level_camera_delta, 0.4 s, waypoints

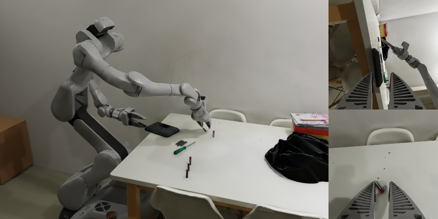R 253 802 1909, 31 74 59, 89 -1 -46, 38. L -128 812 1992, 82 3 -57, -5 -99 -12, 47. Camera 838, 0 34 94, 100 0 0

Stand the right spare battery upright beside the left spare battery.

R499502499500500500501 L501511499490497504501
